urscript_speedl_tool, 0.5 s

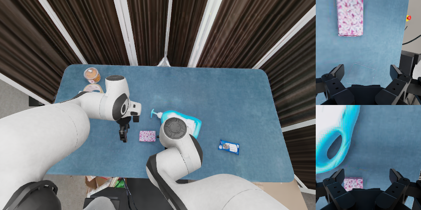R 55 763 99, 0 100 1, 2 1 -100, 85. L -154 777 141, 1 87 -50, 2 -50 -87, 85. Camera 870, 1 93 36, 100 -1 0

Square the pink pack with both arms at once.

speedl(in_tool([-0.001, 0.000, 0.000, 0.00, 0.00, 0.00]), a=5) # right
rq_move(0) # right
speedl(in_tool([0.000, 0.000, 0.000, 0.00, 0.00, 0.00]), a=5) # left
rq_move(1) # left
